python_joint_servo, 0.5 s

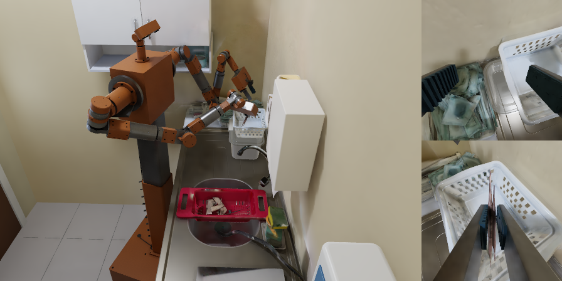R joints 157 -124 -121 -44 38 73 -27, 442 313 406, 15 68 -72, 98 -22 0, 10. L joints -112 -76 76 -146 -22 133 -5, 412 512 428, 58 0 -81, 0 -100 0, 88. Camera 785 -1243 1306, -28 78 -56, 94 34 0
right.servo_j([2.734, -2.161, -2.120, -0.760, 0.672, 1.277, -0.476])
right.gripper.move(0.010)
left.servo_j([-1.950, -1.324, 1.330, -2.540, -0.392, 2.317, -0.088])
left.gripper.move(0.088)

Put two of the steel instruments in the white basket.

right.servo_j([2.705, -2.172, -2.103, -0.712, 0.650, 1.246, -0.525])
right.gripper.move(0.000)
